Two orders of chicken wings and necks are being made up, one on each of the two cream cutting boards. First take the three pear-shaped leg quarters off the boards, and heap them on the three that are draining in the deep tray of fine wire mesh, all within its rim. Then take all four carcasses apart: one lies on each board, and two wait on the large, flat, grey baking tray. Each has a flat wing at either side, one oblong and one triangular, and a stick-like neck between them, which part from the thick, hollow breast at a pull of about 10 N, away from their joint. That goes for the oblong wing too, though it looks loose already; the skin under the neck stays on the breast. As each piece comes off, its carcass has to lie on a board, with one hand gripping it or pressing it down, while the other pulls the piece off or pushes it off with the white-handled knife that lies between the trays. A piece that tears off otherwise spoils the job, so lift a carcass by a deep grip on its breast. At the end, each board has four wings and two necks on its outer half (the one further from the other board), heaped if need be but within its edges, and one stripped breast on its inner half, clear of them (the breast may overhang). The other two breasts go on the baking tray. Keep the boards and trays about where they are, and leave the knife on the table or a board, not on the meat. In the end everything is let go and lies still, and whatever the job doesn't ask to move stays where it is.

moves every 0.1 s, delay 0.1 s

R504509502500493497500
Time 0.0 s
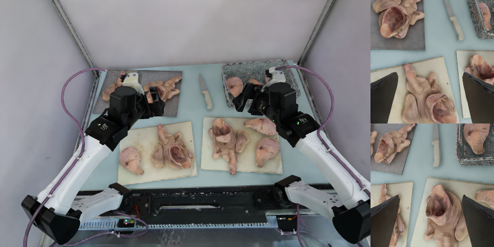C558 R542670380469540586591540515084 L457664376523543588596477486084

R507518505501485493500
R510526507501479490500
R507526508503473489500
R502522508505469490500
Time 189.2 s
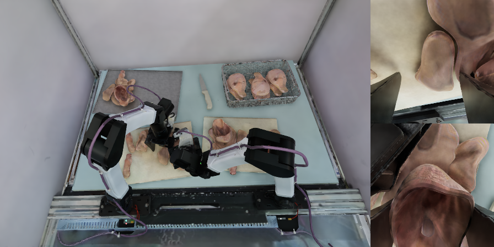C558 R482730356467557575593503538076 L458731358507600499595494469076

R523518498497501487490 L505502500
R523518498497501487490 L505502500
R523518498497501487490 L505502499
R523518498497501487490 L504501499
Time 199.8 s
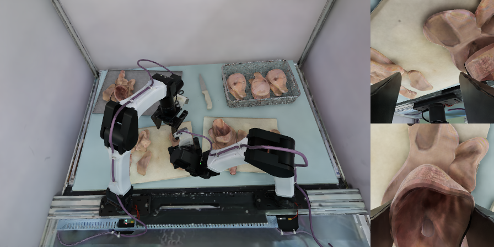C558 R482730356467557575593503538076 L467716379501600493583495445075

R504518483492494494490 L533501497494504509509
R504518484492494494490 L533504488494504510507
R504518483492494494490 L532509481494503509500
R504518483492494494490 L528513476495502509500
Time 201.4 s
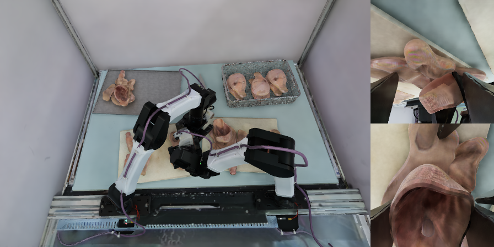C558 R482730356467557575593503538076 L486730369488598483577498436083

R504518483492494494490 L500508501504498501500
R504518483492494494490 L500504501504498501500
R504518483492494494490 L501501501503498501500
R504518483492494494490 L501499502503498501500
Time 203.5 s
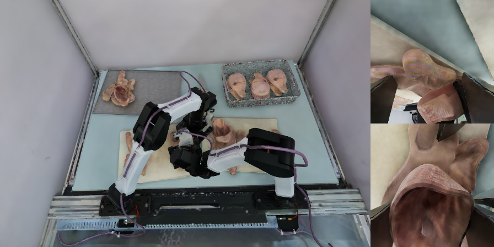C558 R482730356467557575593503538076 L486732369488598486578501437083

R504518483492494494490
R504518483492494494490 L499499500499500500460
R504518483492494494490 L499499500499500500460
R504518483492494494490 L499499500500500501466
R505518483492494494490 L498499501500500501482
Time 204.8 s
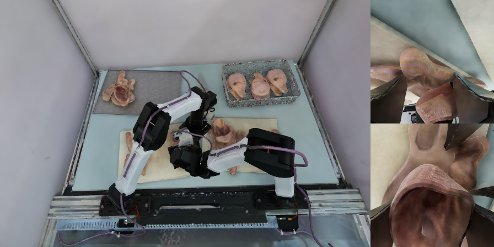C558 R482730356468556576593503537076 L490731374493600493578501438057

R499519476489491495490 L552490592537498476490
R513518491494497491490 L523492544517499490490
R514518492494498491490 L505499512505501499490
R513518491494498491490 L502502504
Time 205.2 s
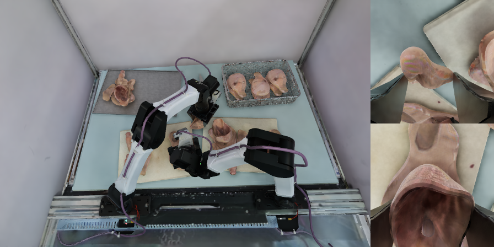C558 R481730356467556576593503538076 L501727394511597520580503440057

R512518490493497491490 L503503505
R512518490493497491490 L504503505
R512518490493497491490 L504503506
R512518489493497491490 L504503506
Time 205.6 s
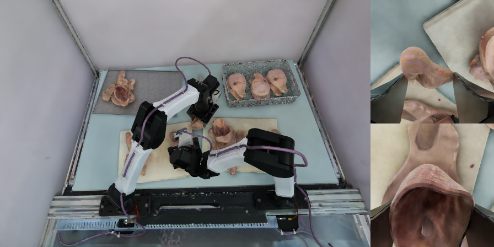C558 R481730356467556576593503538076 L501727393511597520580503440057

R511518489493497491490 L505503506
R512518489493497491490 L505504505
R512518489493497491490 L504504504
R512518489493497491490 L503506503
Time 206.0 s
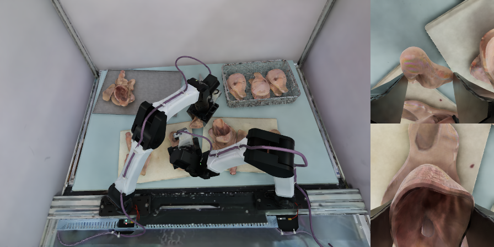C558 R481730356467556576593503538076 L501726395511597522580504440057

R512518489493497491490 L502506502
R512518489493497491490 L501506501
R512518489493497491490 L501504500
R512518489493497491490
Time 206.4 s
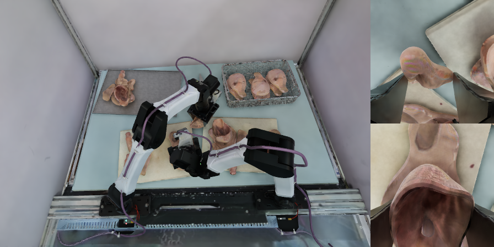C558 R481730356467556576593503538076 L501728395511597522580505440057

R512518489493497491490
R512518490493497491490
R512518490493497491490
R512518489493497491490
R512518489493497491490
R512518489493497491490 L486496493498498501490
R512518489493497491490 L473492486495497502490
R512518489493497491490 L461489479493496503490
R512518489493497491490 L463484481494496502490
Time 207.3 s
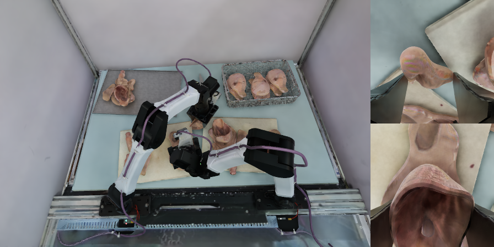C558 R481730356467556576593503538076 L499729394509597520580505440057

R512518489493497491490 L458481481494496502490
R512518489493497491490 L457479480494496502490
R512518489493497491490 L453478475493497502490
R512518489493497491490 L462478478494497501490
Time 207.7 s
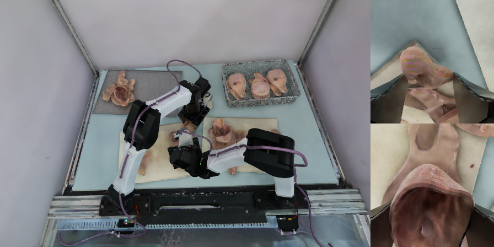C558 R481730356467556576593503538076 L487727388504599515582505443057

R512518489493497491490 L462479476493497501490
R512518489493497491490 L461481472492497501490
R512518490493497491490 L455484465490497502490
R512518490493497491490 L461485469491497502490
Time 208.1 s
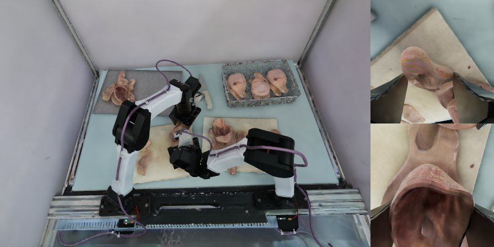C558 R481730356467556576593503538076 L477723384502599511584504446057

R512518489493497491490 L462486469491497502490
R512518489493497491490 L462488466491497502490
R512518489493497491490 L457490459489497503490
R512518489493497491490 L463490463490497502490
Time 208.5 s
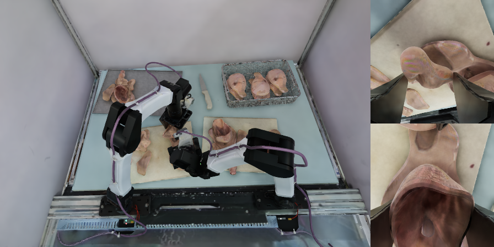C558 R481730356467556576593503538076 L468722379500600507585504448057

R512518489493497491490 L464490463491497502490
R512518489493497491490 L465493460491497502490
R512518490493497491490 L461496453489496503490
R512518489493497491490 L468496461490497502490
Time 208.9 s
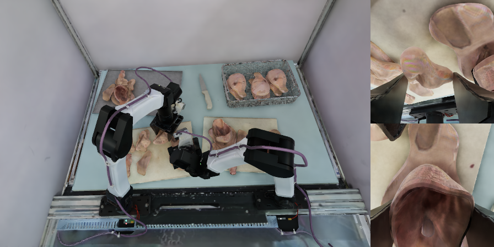C558 R481730356467556576593503538076 L459720371497600502587503450057

R512518489493497491490 L469496461491496502490
R512518489493497491490 L468498457490497502490
R512518489493497491490 L464501450489496503490
R512518489493497491490 L470499459491497502490
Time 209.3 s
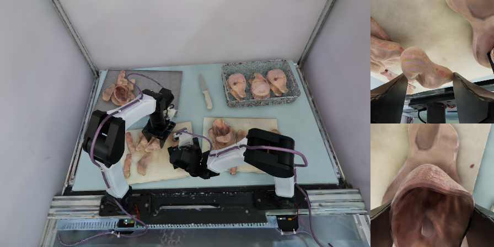C558 R481730356467556576593503538076 L451721362494600496588503453057

R512518489493497491490 L472501460491496502490
R512518489493497491490 L473503461490497502490
R512518490493497491490 L472505458489497502490
R512518489493497491490 L475504462490497502490
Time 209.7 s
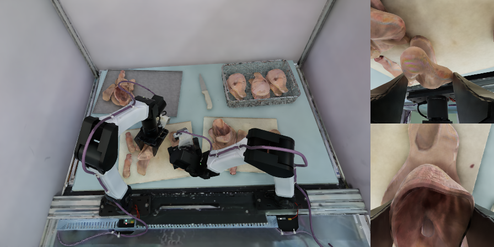C558 R481730356467556576593503538076 L442723352492599490590502456057

R512518489493497491490 L479502467492497502490
R512518489493497491490 L485504473493498501490
R512518489493497491490 L488507478494499501490
R512518490493497491490 L491509482495499501490
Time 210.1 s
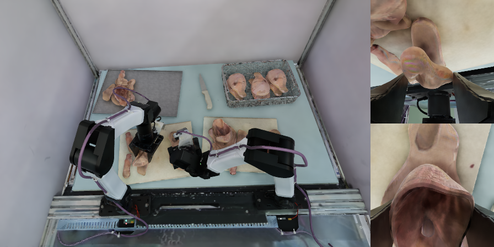C558 R481730356467556576593503538076 L439724348492599486590502457057

R512518489493497491490 L492509483496499500490
R512518490493497491490 L492509484496499500490
R512518489493497491490 L491509483495499501490
R512518489493497491490 L492509484495499501490
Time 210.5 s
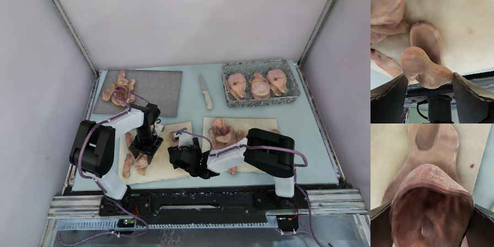C558 R481730356467556576593503538076 L438727347492599487590502457057

R512518489493497491490 L492506484495499501490
R512518489493497491490 L492504484495499501490
R512518489493497491490 L492502483494499501490
R512518489493497491490 L492502483494499501490
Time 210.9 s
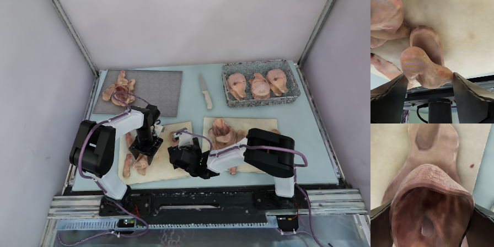C558 R481730356467556576593503538076 L438728347492599488590502457057

R512518489493497491490 L492501483494499501490
R512518489493497491490 L492501483494499501490
R512518489493497491490 L494500484494499501528
R512518489493497491490 L496498489496499501528
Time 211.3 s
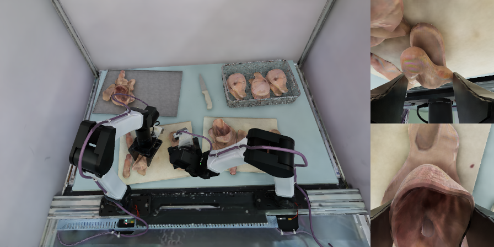C558 R481730356467556576593503538076 L437729345492599486591502458058

R512518489493497491490 L498497492497499500524
R512518489493497491490 L500498495
R512518490493497491490 L500499497
R512518490493497491490
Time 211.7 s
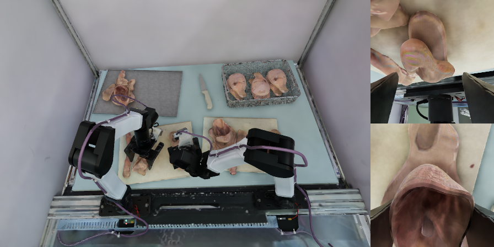C558 R481730356467556576593503538076 L436728343491598483591501458083

R512518489493497491490
R512517489493497491490
R512518489493497491490
R512518489493497491490
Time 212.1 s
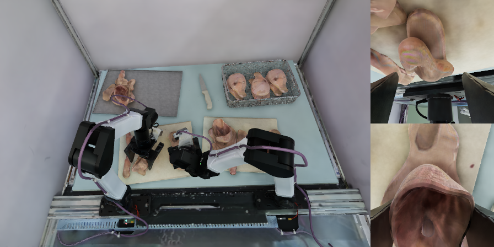C558 R481730356467556576593503538076 L436728342492598482591500458083

R512518489493497491490
R512518489493497491490
R512518489493497491490
R512518489493497491490
R512518489493497491490
R512518490493497491514
R512518490493497491508
R512518489493497491507
R512518489493497491500
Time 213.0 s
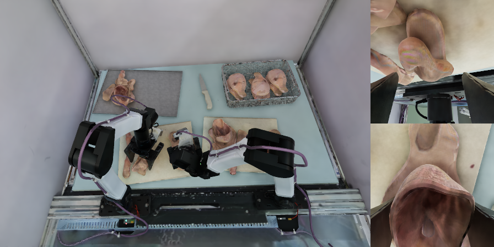C558 R481730356467556576593504538082 L436728342492598482591500458083

R512518489493497491500
R512518489493497491500
R512518489493497491500
R503503496497499498500
R495489503500501506500
R495488503495501503500
R495487501489500501500
R495486501484499499500
R495485500480499497500
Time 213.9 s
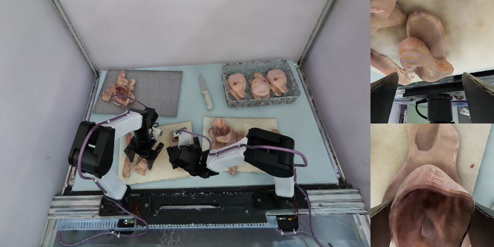C558 R481730356468561573593503537083 L436729343492598483591500458083

R496484498478499497500
R497484495477498496500
R498471494482498496500
R498457496487498496500
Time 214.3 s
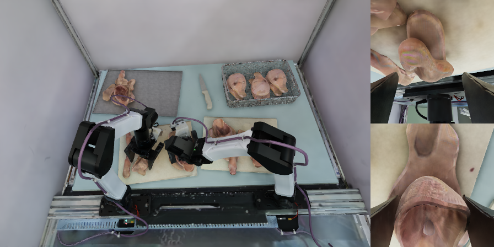C558 R480727358471572563593505537083 L436729343492598483591500458083

R498461495492499498500
R498468495495499501500
R498477495497499503500
R497479496498499504500
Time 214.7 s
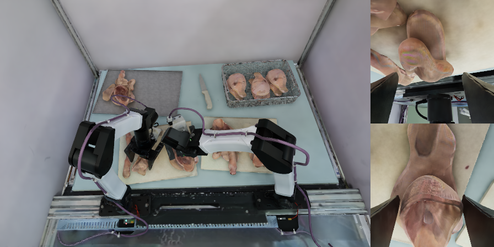C558 R481723357476578557593502537083 L436729343492598483591500458083

R496478498498500505500
R495477498499500505500
R495477499499500505500
R495479501500500505500
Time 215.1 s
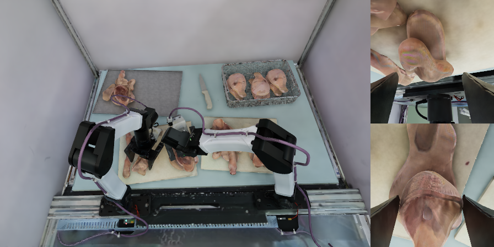C558 R481721356475580555593502538083 L436729343492598483591500458083

R495485502500500504500
R496493502501501503500
R500502502
R502507501
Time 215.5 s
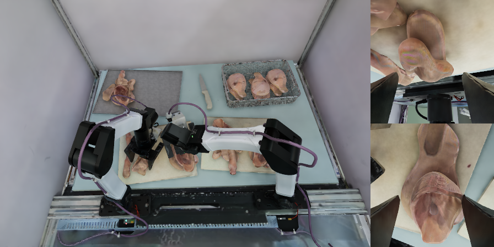C558 R479715356471578556592507538083 L436729343492598483591500458083

R503507501
R503506501
R503507501
R503506501
R502506501
R503506501
R502506501
R502505501
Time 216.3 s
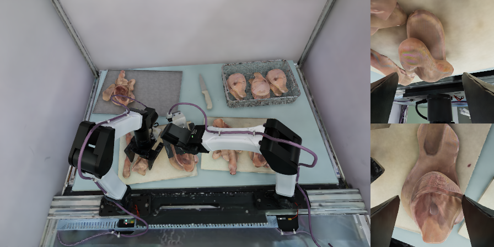C558 R480716356472578556592507538083 L436729343492598483591500458083

R501503502
R500503501
R500502501
hold
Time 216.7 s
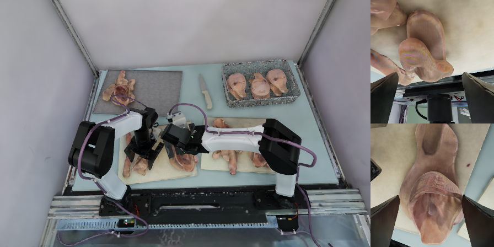C558 R480717357472578556593506537083 L436729343492598483591500458083

hold
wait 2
R515487507501502500500 L500481500
R531475513503504500500 L500463500
R543471518504505500500 L500463500
